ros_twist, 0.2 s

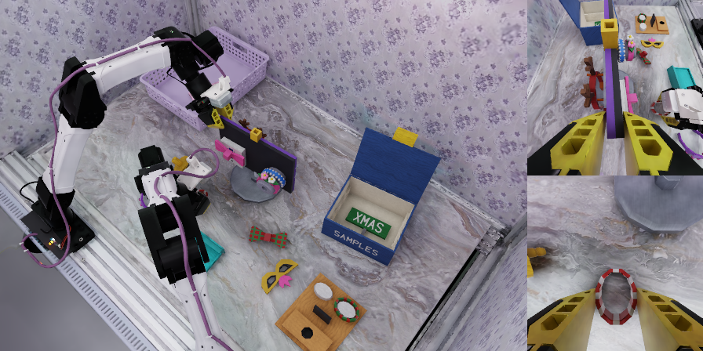R 276 81 23, 51 -2 -86, 2 -100 3, 46. L 430 115 176, 1 -71 -71, -100 -3 2, 18. Camera -68 -481 1057, 42 38 -82, 67 -74 -1

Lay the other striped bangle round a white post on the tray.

right_twist: {linear: {x: -0.001, y: -0.002, z: -0.005}, angular: {x: 0.00, y: 0.02, z: 0.00}}
right_gripper: {position: 0.002}
left_twist: {linear: {x: 0.000, y: 0.000, z: 0.000}, angular: {x: 0.00, y: 0.00, z: 0.00}}
left_gripper: {position: 0.018}
